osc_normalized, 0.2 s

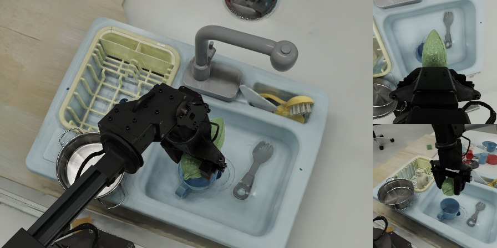R 188 -91 161, -4 -21 -98, -19 -96 21, 40. Camera 5 -148 844, 31 12 -94, 35 -94 0

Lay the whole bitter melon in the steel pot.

[-0.095, 0.179, 0.050, 0.169, -0.064, 0.259, 1.00]
